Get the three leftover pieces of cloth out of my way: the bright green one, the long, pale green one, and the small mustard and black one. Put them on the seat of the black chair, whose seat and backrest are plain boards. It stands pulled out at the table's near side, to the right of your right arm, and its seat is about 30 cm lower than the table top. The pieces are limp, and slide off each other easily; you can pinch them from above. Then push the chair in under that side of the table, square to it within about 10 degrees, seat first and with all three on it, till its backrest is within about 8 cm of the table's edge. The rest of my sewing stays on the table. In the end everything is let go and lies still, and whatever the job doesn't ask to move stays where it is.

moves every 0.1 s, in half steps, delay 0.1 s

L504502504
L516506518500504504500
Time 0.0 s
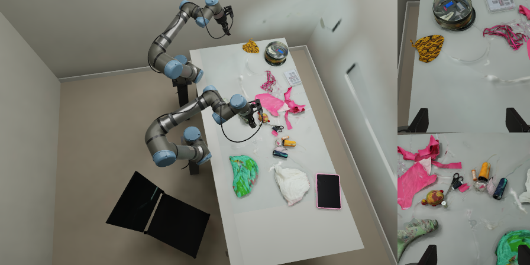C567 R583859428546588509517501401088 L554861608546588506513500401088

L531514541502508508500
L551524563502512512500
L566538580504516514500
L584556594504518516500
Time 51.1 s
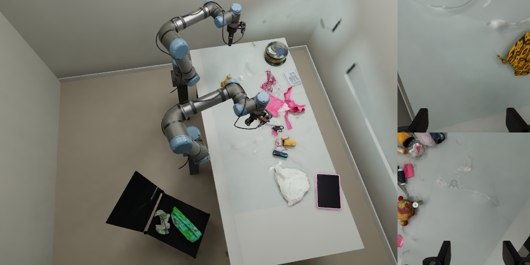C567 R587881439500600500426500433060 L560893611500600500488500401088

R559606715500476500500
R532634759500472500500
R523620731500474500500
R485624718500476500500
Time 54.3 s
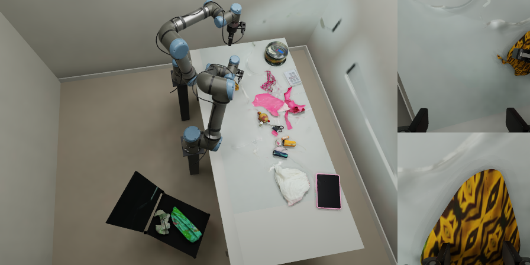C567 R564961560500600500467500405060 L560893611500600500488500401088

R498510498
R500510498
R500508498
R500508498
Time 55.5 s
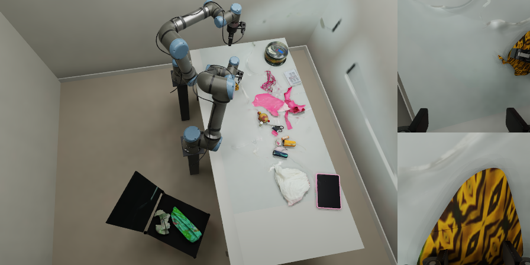C567 R563964560500600500467500405061 L560893611500600500488500401088

R500500500
hold
hold
R500502500500500500460
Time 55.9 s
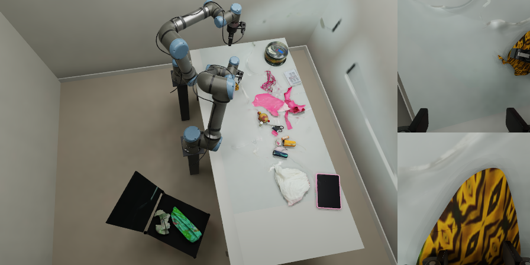C567 R563964560500600500467500405061 L560893611500600500488500401088

R500502500500500500460
R500502500500500500460
R498496496500500500460
R498502494500500500463
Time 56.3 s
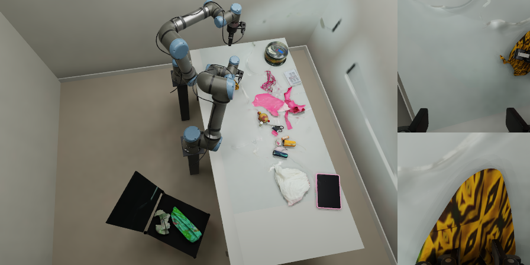C567 R563963561500600500467500405037 L560893611500600500488500401088

R498500496500500500464
R500500496500500500464
hold
hold
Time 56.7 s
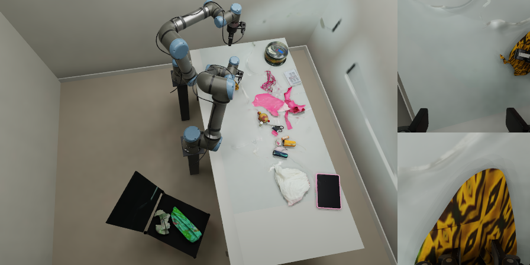C567 R563963560500600500467500405036 L560893611500600500488500401088

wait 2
R500474496
R502448494
R511416472
R521404450
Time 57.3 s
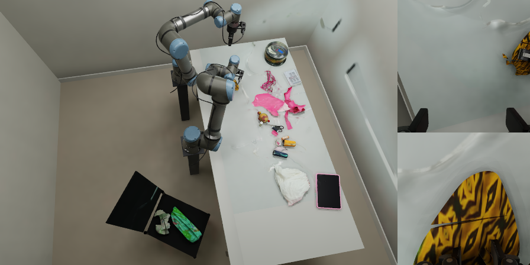C567 R564957559500600500467500405035 L560893611500600500488500401088

R528400429
R530406425
R530408423
R530406423
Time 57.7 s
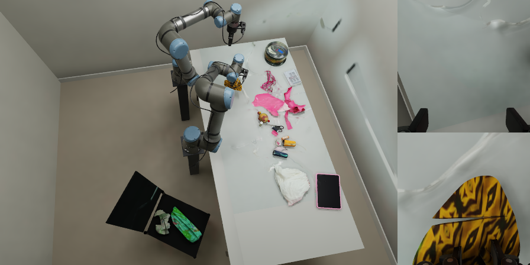C567 R568939546500600500467500405034 L560893611500600500488500401088

R530406421
R530408421
R532406423
R532404423
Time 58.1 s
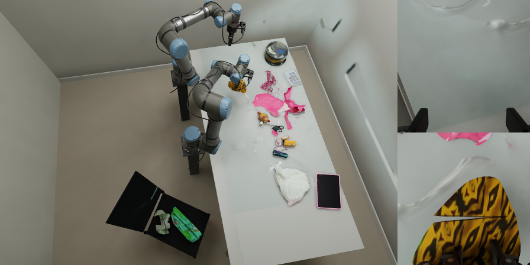C567 R574922532500600500467500405033 L560893611500600500488500401088

R521438452
R508474482
hold
hold
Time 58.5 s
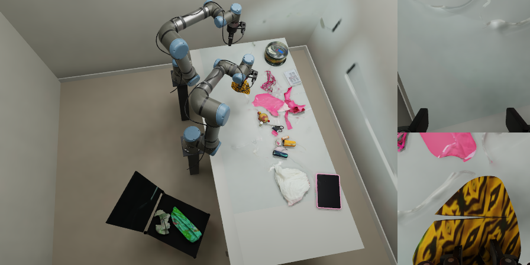C567 R577913523500600500467500405033 L560893611500600500488500401088

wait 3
R506500494
R521500478
R545498453
R566496424500502500490
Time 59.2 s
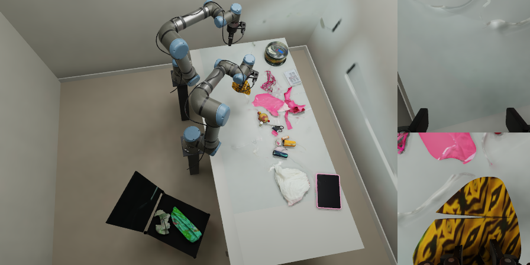C567 R579913522500600500467500405032 L560893611500600500488500401088

R585496394
R597494366500504500490
R604494338498504500490
R602492312498506500490
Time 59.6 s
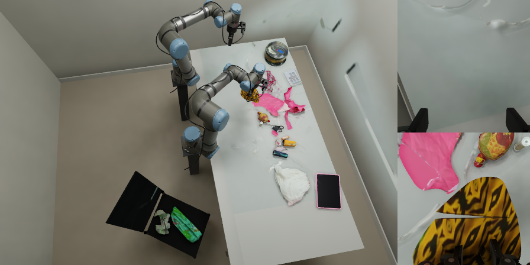C567 R595912502500600500466500406032 L560893611500600500488500401088

R597490286
R584490264500504498490
R566490243500504498490
R543492227500506500490
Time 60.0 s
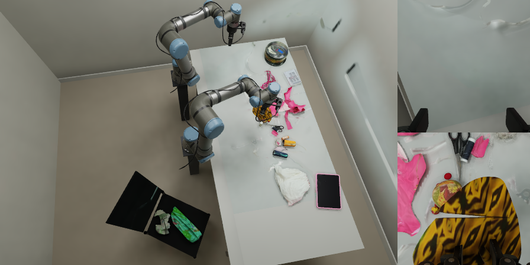C567 R613910462501600500463500407032 L560893611500600500488500401088

R515492218498506500490
R487492214498506500490
R457490215500506500490
R429492220500506502490
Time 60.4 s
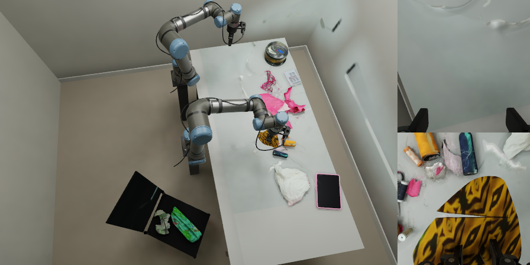C567 R615909410501600499459500409032 L560893611500600500488500401088

R402492234500506500490
R380490251500506500490
R361490273
R347492298500504502490
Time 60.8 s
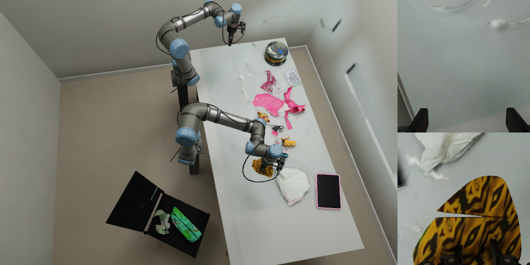C567 R597907362501600499456500410032 L560893611500600500488500401088

R342490324500504500490
R342492350500506500490
R345494376
R356496401500504500490
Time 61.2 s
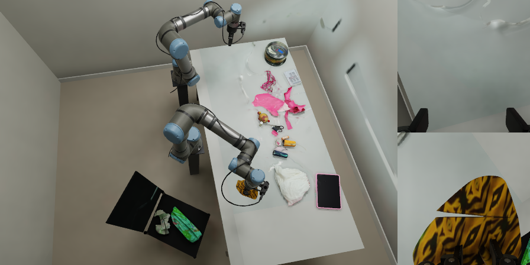C567 R569906330500600500453500412032 L560893611500600500488500401088

R372496423
R395498443502502502490
R421498462
R452498479
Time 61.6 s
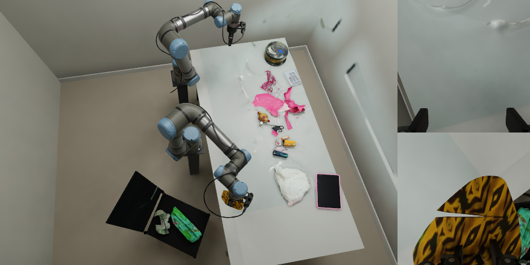C567 R547905316500600500452500412032 L560893611500600500488500401088

R478500491
R494500498
hold
hold
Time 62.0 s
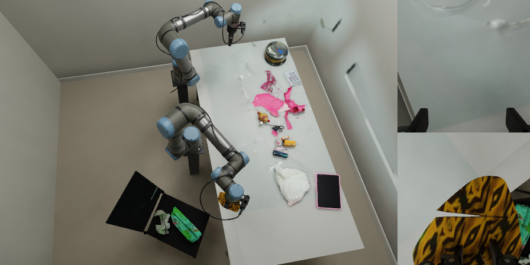C567 R543905314500600500452500412032 L560893611500600500488500401088

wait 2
R496508490
R491528462500502500490
R478562421
R461598381
R435634352500502500490
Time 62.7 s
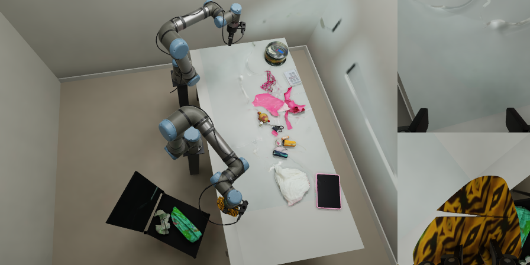C567 R540912305500600500451500413032 L560893611500600500488500401088

R406666336
R370696333
R338722344500502500490
R388648407
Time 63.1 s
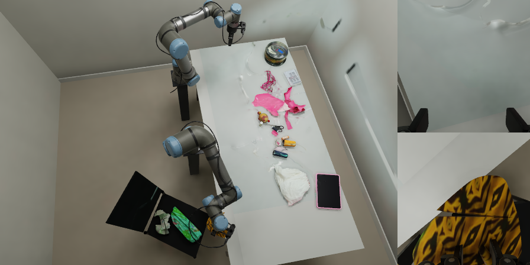C567 R521944275500600500450500413032 L560893611500600500488500401088

R372658425
R340684432500502500490
R357662445
R361658469
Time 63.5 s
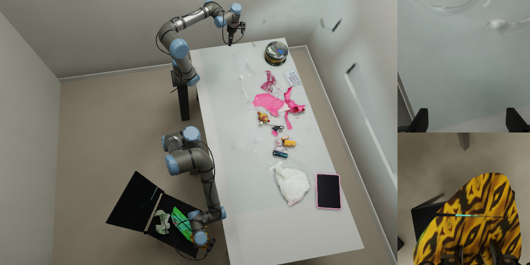C567 R494977260500600500449500414032 L560893611500600500488500401088

R346670484
R364650491
R384628509500502500490
R390622517
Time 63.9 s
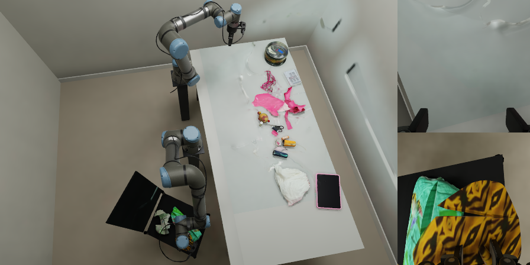C567 R470999257500600500449500414032 L560893611500600500488500401088

R371640527
R423586520
R468538509
R492510502
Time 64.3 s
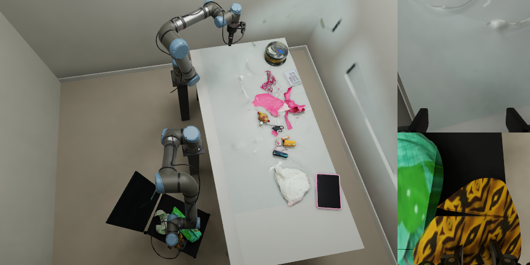C567 R452999260500600500448500415032 L560893611500600500488500401088

hold
hold
hold
hold
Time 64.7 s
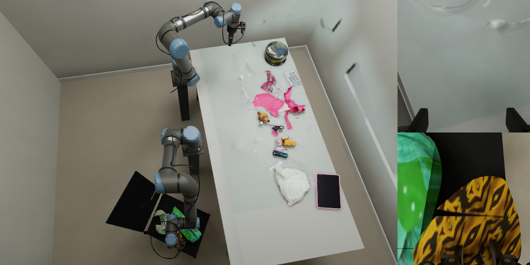C567 R451999261500600500448500415032 L560893611500600500488500401088

R500512500
R500524500
R500534500
R500534500
R500532500
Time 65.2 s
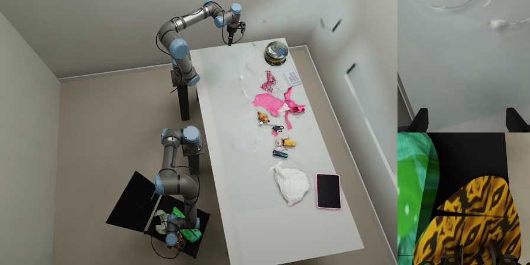C567 R451999260500600500448500415032 L560893611500600500488500401088

R500532500
R500528500
R500516500500502500531
R500504500500502500531
